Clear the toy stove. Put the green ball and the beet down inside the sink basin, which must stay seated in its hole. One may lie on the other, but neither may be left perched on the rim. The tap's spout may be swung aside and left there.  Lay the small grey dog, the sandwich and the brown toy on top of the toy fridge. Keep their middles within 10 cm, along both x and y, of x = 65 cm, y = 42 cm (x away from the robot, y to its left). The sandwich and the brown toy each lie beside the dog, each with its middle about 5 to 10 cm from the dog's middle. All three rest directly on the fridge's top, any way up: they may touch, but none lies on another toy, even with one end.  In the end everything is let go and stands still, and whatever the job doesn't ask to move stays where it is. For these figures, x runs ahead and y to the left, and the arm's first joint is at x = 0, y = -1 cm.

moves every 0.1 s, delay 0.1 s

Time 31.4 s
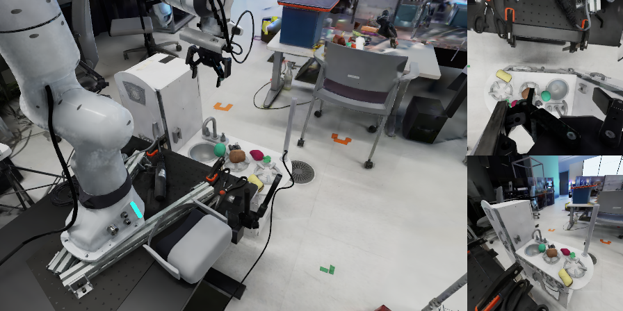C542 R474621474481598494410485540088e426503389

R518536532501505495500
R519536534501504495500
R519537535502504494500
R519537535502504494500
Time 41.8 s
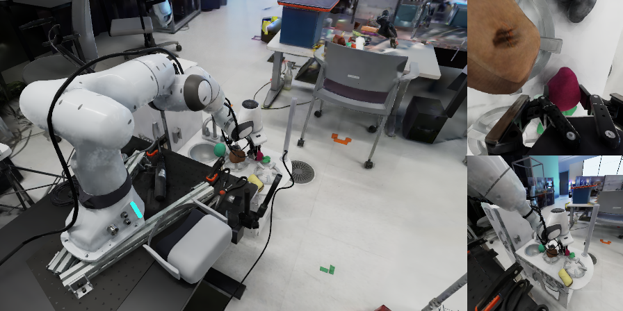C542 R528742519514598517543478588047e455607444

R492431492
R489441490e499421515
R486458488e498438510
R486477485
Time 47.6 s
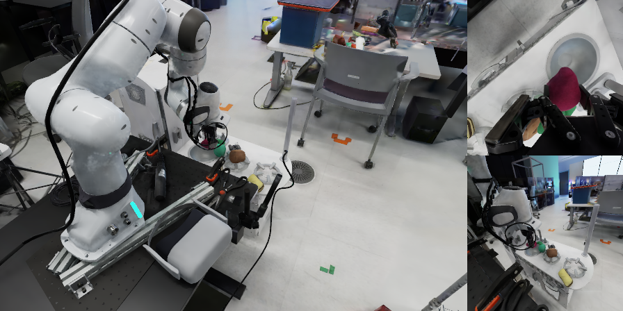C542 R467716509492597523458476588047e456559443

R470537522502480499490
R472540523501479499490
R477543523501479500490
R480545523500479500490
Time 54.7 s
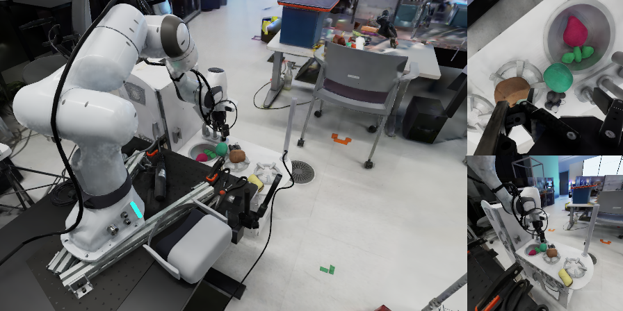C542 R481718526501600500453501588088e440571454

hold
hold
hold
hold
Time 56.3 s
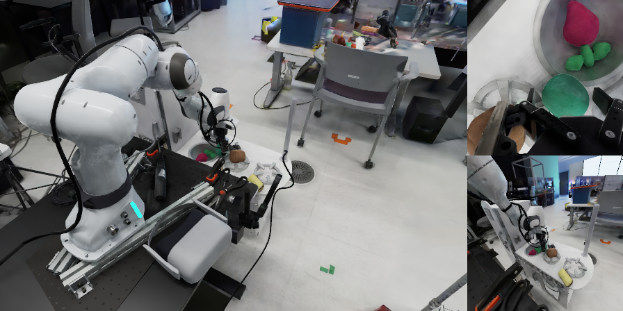C542 R482742527498600500466499594088e442596453

R505501502499502498500
R504502501499502498500
R503502500499502498460
R503503499499501498460
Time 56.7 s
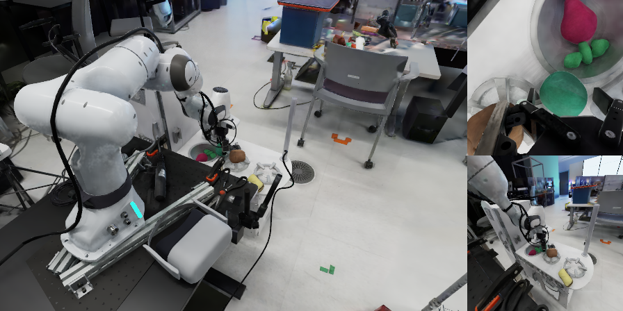C542 R483742528498600500467499595087e442597453

R502502499499500498460
R500501500499500498460
R500500500500500499460
R500501498500500499460
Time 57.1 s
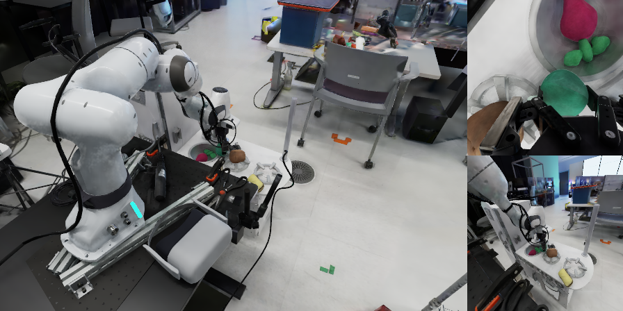C542 R483742528499600500468500595063e442598453

R501501498500500499460
R501501498500500499460
R500501498
hold
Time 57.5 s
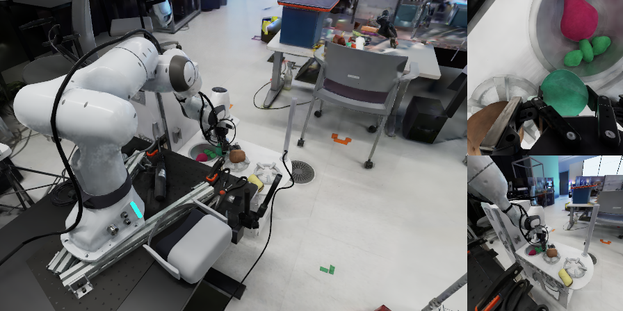C542 R483742528500600500468500595063e442598453

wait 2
R500486498
R500471498
R500449498
R499428498
R497436497
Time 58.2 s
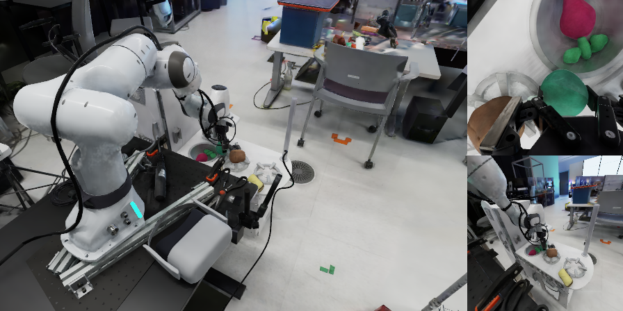C542 R484737529501600500468500595063e441594453

R495453493
R492473489
R492487487
R493492489
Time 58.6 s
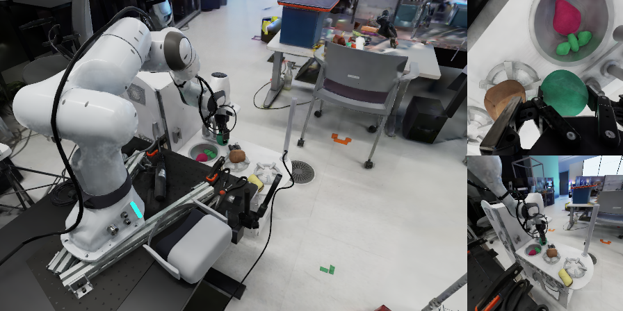C542 R485726530501600500469500595063e441582455

R495492493
R496491497
R498492499
R498495500
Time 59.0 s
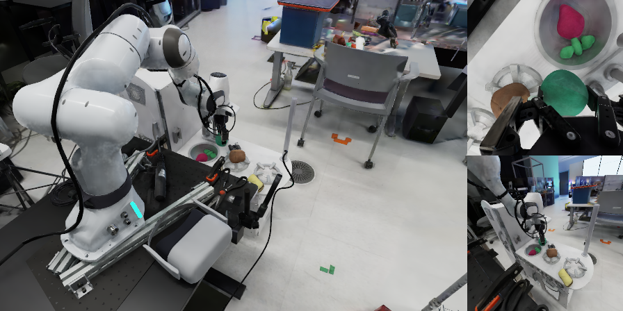C542 R484724528501600499469501595063e440579455

R499498500
hold
R498503501
R498503502
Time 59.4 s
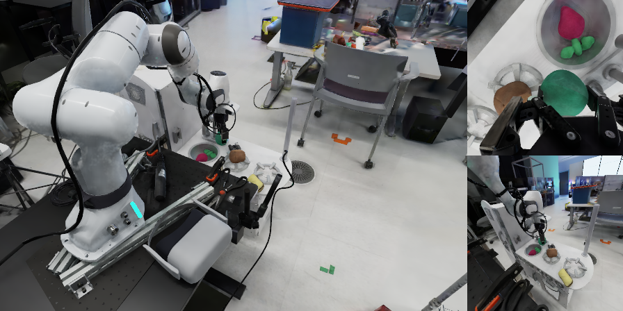C542 R484723527501600499468501595063e440577455

R499502502
R500502502
R501502502
R501502502
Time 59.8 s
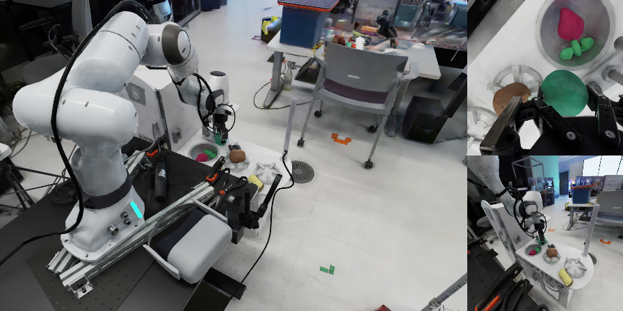C542 R483723527501600499468501595063e440577455

R501502502
R501502502
R501502502
R501502502
R501502502
R501501502
R501502502
R501502501
hold
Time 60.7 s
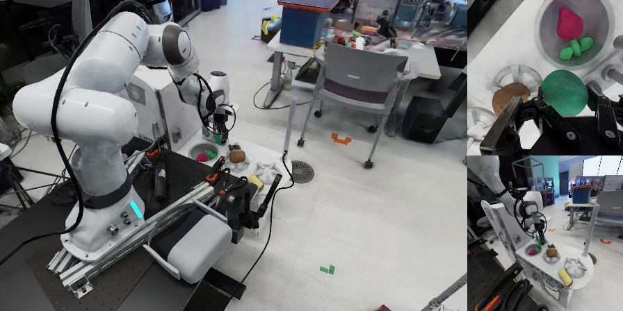C542 R483723528500600500469500595063e440578454

hold
hold
hold
hold
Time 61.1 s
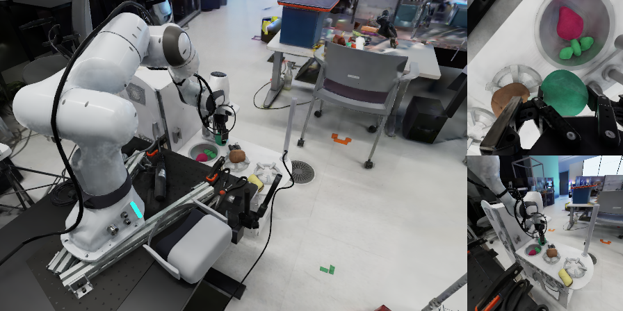C542 R483724528500600500468500595063e440578454

hold
R494491497500497500490
R488482494501495500490
R475488488503488500490
R464494481504482500490
R456502475504477500490
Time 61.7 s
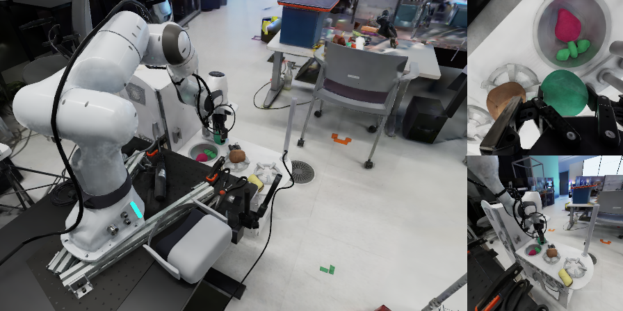C542 R481723529501600503461497592063e440577455

R454507472504475500490
R464517478504473499490
R474524486504473499490
R485532494505473499490
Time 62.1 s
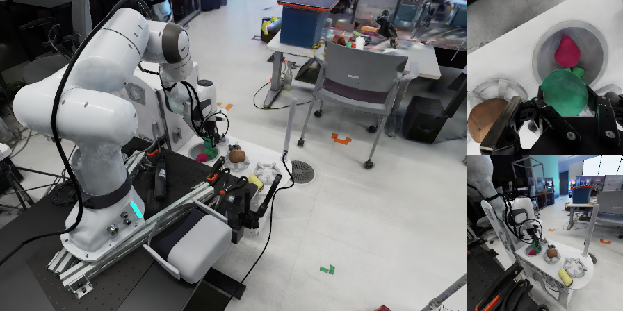C542 R468729525499600509440492580063e440576454

R491537500505474499490
R496531503504480499490
R497530507504483499490
R497526510504485499490
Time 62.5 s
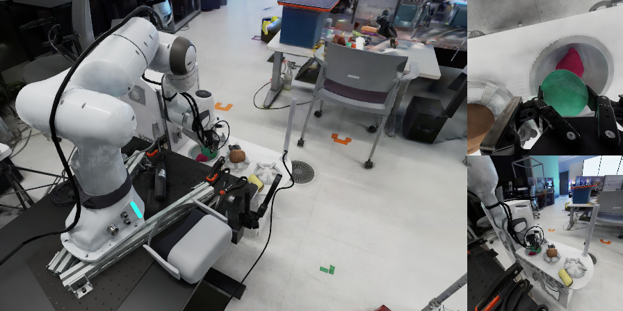C542 R465738523497599512423490563063e444582453

R496524511504486499490
R496522509504488499490
R497517507503491499490
R498515506502494499490
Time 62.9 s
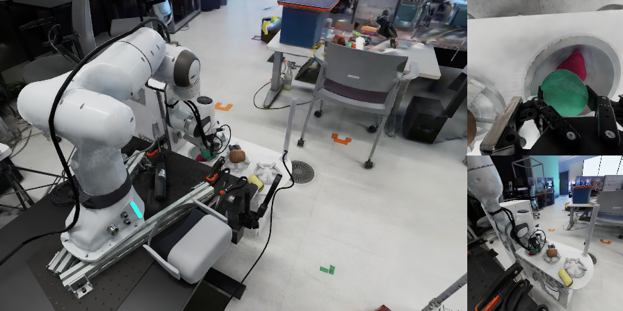C542 R464744525495599515416488553063e446590452

R498512506501496499490
R497512506501497499490
R496512505501497499490
R495512503500497499490
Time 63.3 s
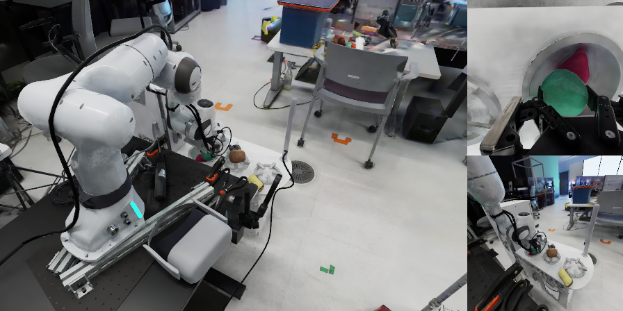C542 R464747526495599517415487550063e447594452

R495513503
R495510502
R494508501
R493507499
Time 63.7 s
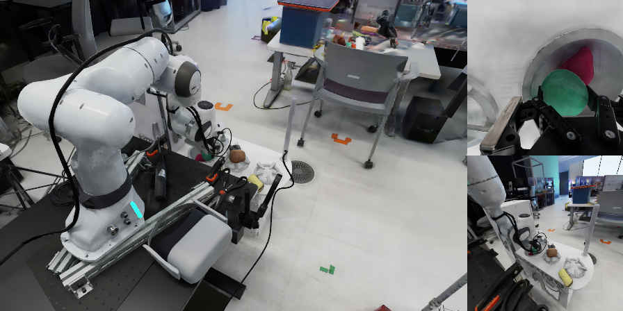C542 R465749528495598518414487550062e446597451

R493506498499497500490
R493505498499497500490
R494505497
R494505497
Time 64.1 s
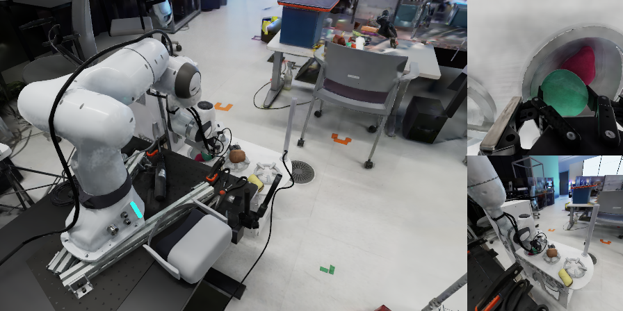C542 R464750528496598518414487549062e446597451

R494504496
R494504496
R494504496
R494504496498500501514
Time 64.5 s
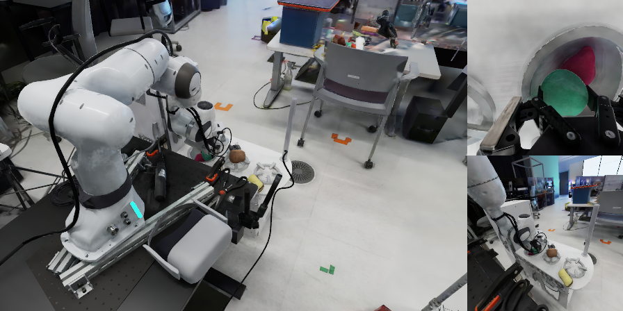C542 R464750528496598518413488548062e446598451

R494504496498500501514
R494504496498500501514
R495503497499500500509
hold
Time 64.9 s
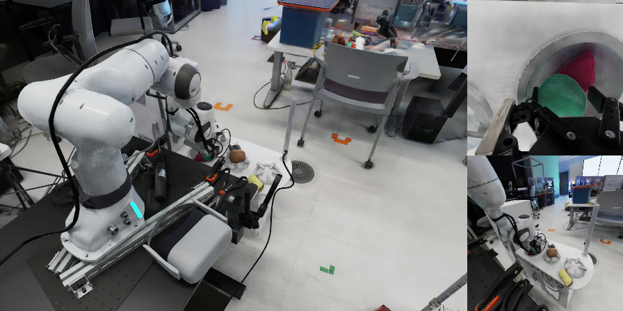C542 R462751527495598517413487548077e446598451

R504497502
R505496502
R504497501
R504497500
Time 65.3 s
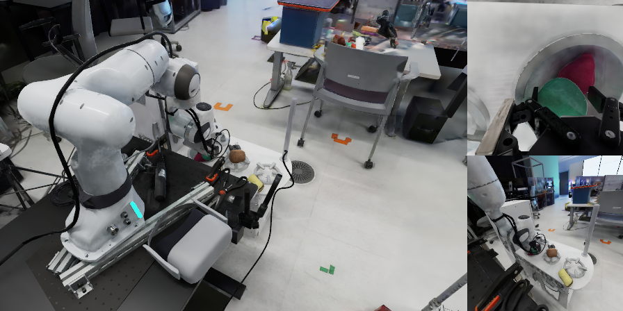C542 R462751528495598517413487547077e446599451

R503498499
R502498499
R503482498
R503467497500499500500
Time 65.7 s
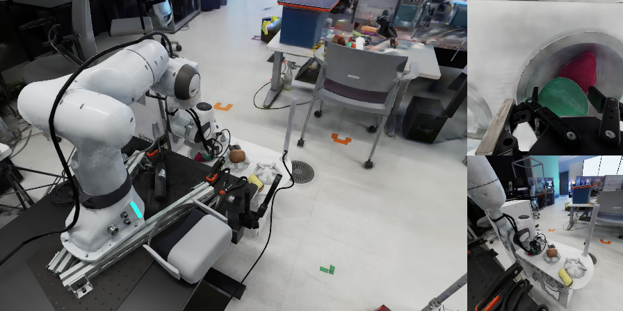C542 R463751528495598517413488548077e446598451

R505444494501495500500
R505426490502491500500
R510422486502488500506
R512424483502487501506
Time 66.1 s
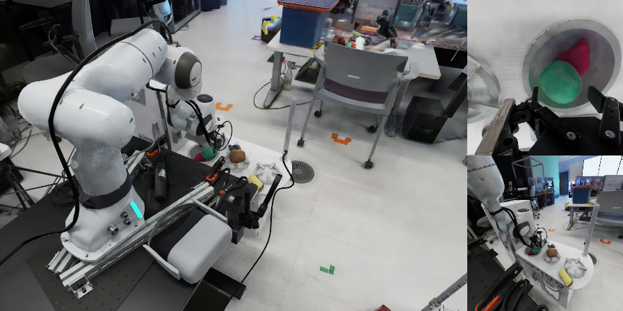C542 R466739530497598518411489545077e448588451

R520444484502487502510
R527465486502487502505
R533482489501487502500
R536492493502488502500
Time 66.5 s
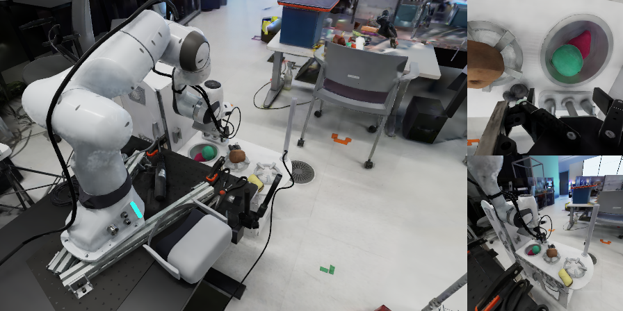C542 R476723528496598520407489535088e456573447

R537496499502488502500
R535497505503489502500
R525499508503491502500
R520501509503492502500
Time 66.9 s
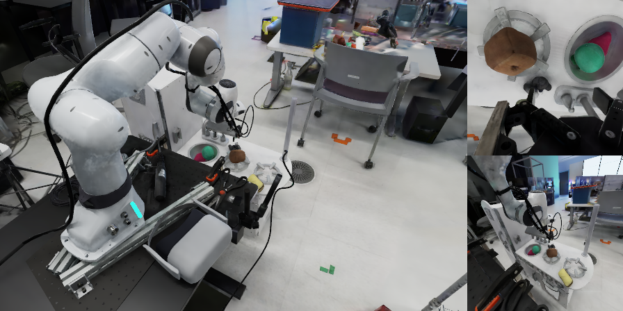C542 R489721525494598520404489527088e464573442

R516503510503493502500
R514503510502494502500
R513503509502495502500
R511503509502495502500
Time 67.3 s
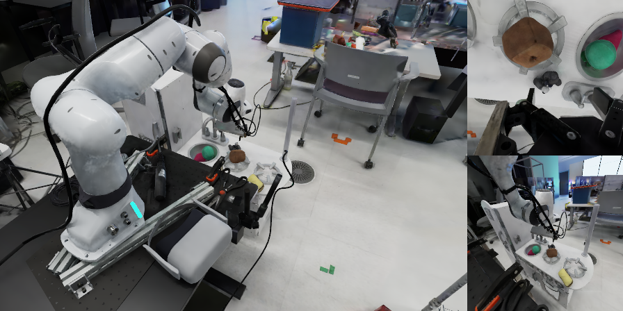C542 R496721526493598521403489523088e467576440

R507502508502495502500
R506502508502496502500
R505502507502496502500
R506502507502497502500
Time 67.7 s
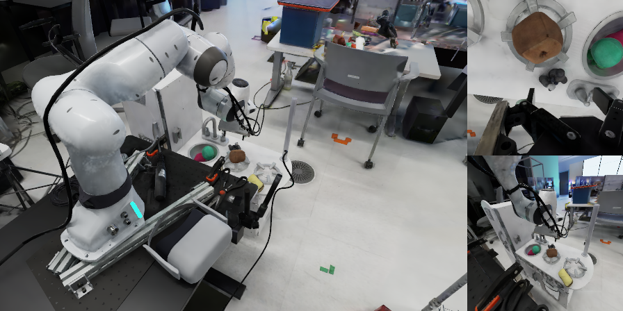C542 R499721527493598520403489522088e468577439

R506502507502497502500
R504502506502497502500
R501502506502497502500
R499502506502497502500
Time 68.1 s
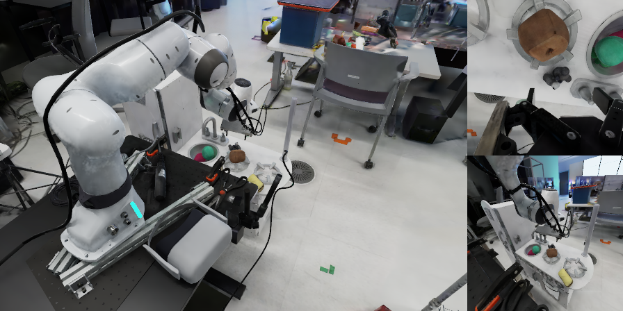C542 R502721527493598520403489522088e469578439

R497502506502497502500
R497501505502497502500
R497501505502497502500
R498501504502497502500
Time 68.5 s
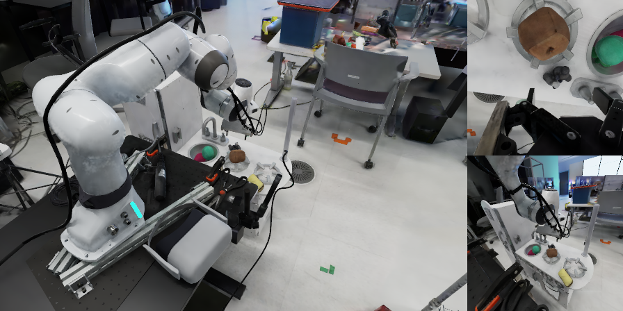C542 R501721527493598521403488521088e469579438

R499501503
hold
hold
hold
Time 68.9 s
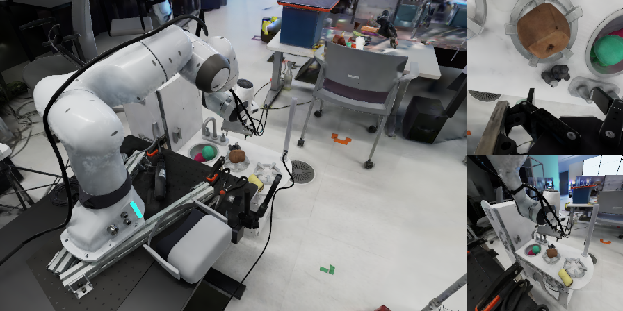C542 R501721528491597522403486519088e470580438

hold
hold
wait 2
R499513502500497499500
R499525505501493498500
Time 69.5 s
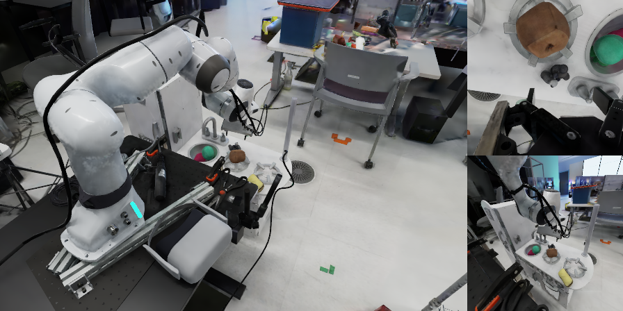C542 R501722528490597522403486518088e470581438

R498539509501492497500
R498548512501493497500
R498551514501496498500
R499551516501498498500
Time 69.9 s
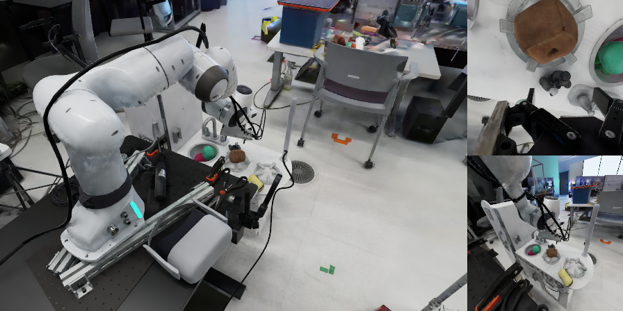C542 R499731529490597522402487512088e469590438

R501542515
R503534515
R505521512
R505511510
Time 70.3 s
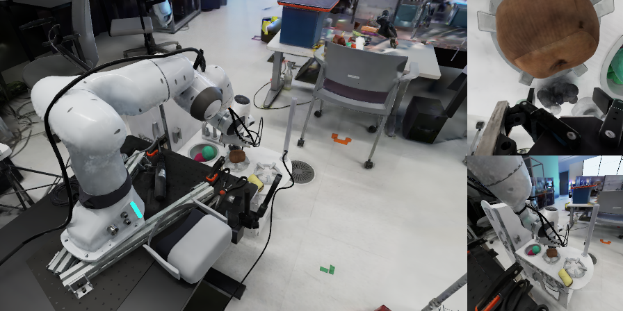C542 R498743531490597521401487511088e464604439

R505504508
R504501506
R502500505
R501500504
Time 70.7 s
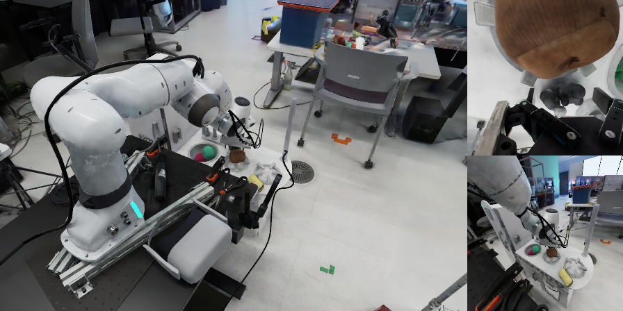C542 R499745533490597522401488511088e463609438

R499501503500499499460
R499502501500499499460
R500501500500500500460
R501501499500500500460
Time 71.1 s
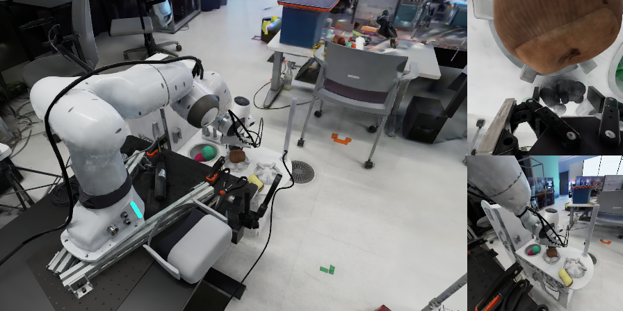C542 R499745534491597522401488510070e462609439

R501500499500500500460
R501500499500500500460
R500500499500500500460
R500499499500500500460
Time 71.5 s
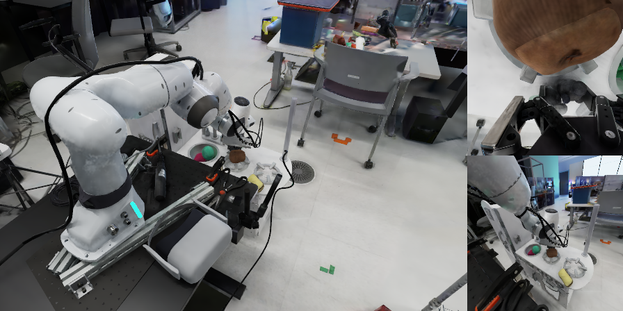C542 R499745534491597522401489510059e462609439

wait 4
R501485498
R501470496
R502451494
R501436491
R498446489
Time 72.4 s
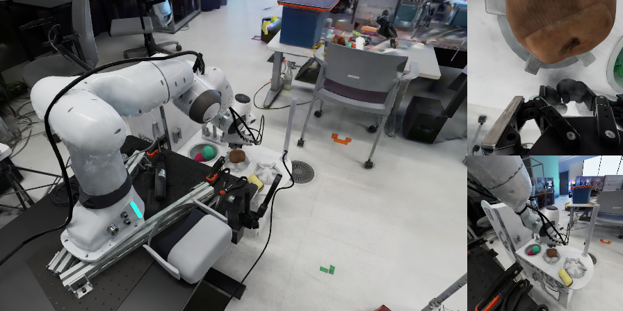C542 R501739535492597523401489509059e464604439

R495463487e509446503
R492480486
R492493487
R495497489
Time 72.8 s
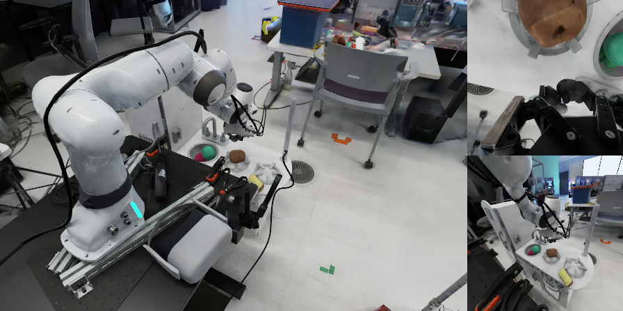C542 R501728534490597523401488509059e467591439

R498498492
R499497494
R499496497
R498497499
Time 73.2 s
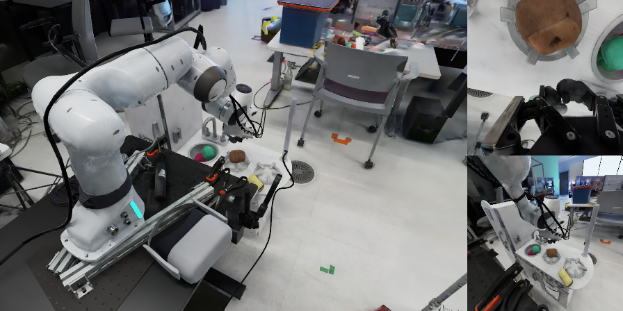C542 R501728532491597523401488510059e468589439

R498498501
hold
hold
R501502500
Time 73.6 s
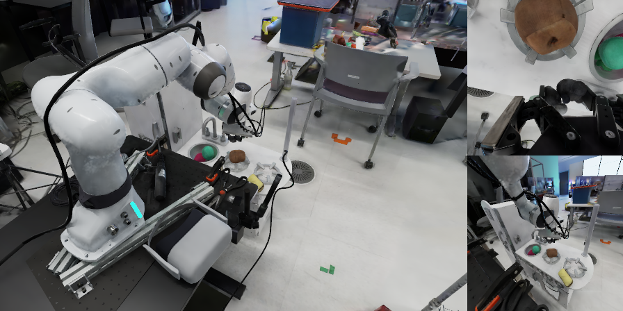C542 R500727532491597522401489510059e467587440

R501502500
R501502501
R501502501
R501502501
R501502501
R501502501
R501502501
R500502501
R500502501
R501501502
R501501502
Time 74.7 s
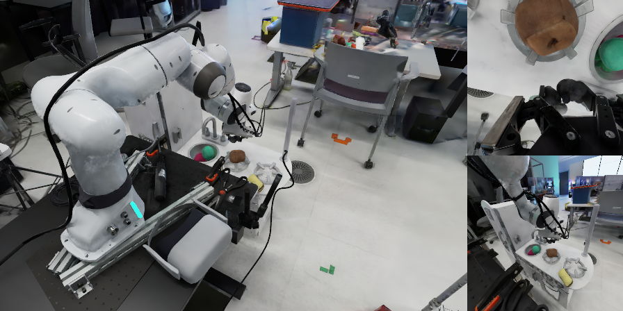C542 R500727531491597522401489510059e467587440

R501500502
R501500502
R500500502
hold
hold
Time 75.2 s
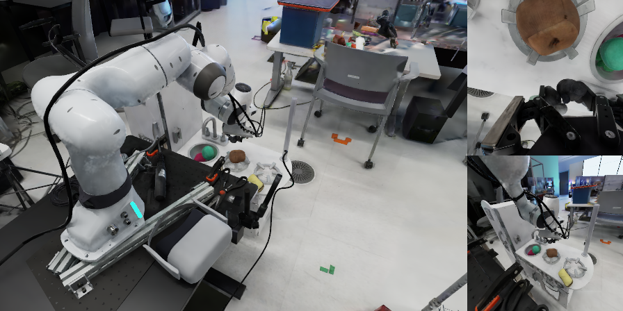C542 R500727531491597522401489510059e467587440

hold
hold
hold
hold
hold
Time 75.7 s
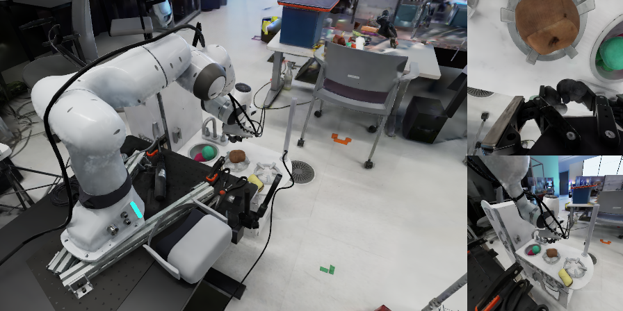C542 R500727532491597522401489510059e467587440

hold
R498485500
R496469501500499500490
R488447503500496500490
R479429502499492500490
R469419501498490500490
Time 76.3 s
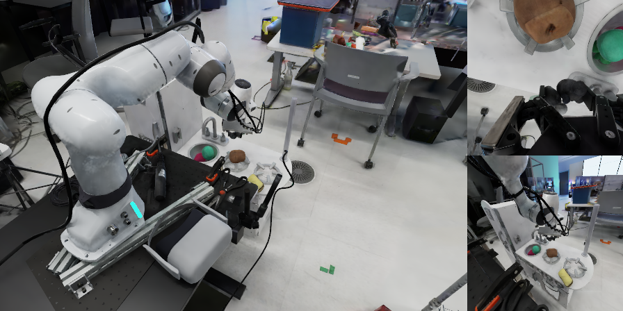C542 R499721536491596525401489508059e467583440

R462416498496489500490
R458418493494488500490
R456421491494488500490
R457424490494488499490
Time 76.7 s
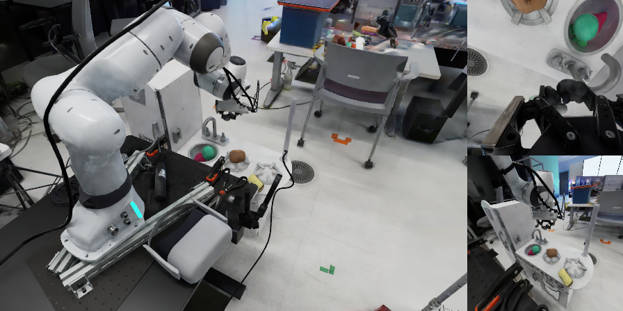C542 R491698543488596526401488499059e465566439

R458426490494488499490
R458427491494488499490
R459428492494488498490
R458430493495488498490
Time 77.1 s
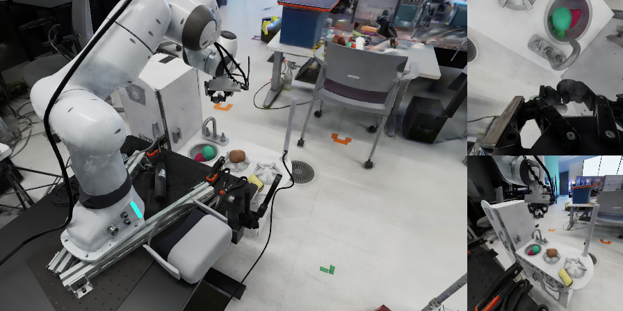C542 R478676548484596524402487487059e460551437

R457432495495489497490
R455436496495489497490
R453439498495489497490
R455447499495490497490
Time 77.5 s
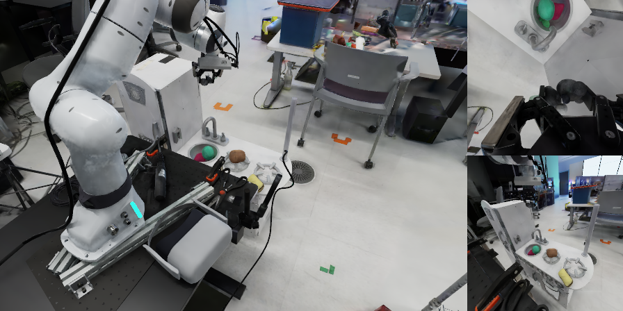C542 R465656553482596522404487476059e454540435

R458453500495491497490
R463462501496492497490
R466467503496494497490
R468472504496494497490
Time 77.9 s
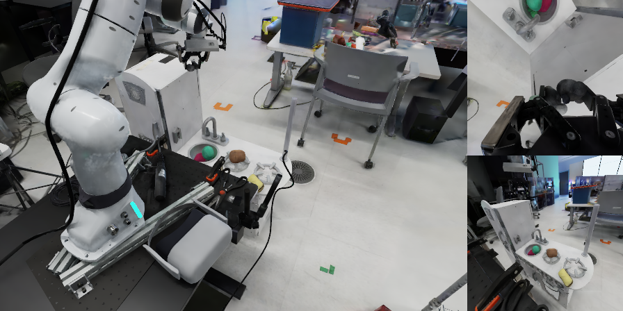C542 R450642557480596520407488466059e448535434

R468475505496495497490
R466477507496495497490
R465478508496495497490
R463481509496496497490
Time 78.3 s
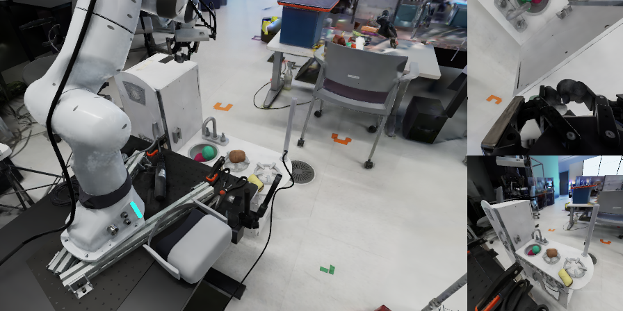C542 R439634561479596518410488459058e444534436

R463485511496496497490
R462490513496496497490
R461493515496497498490
R461501517496498498490
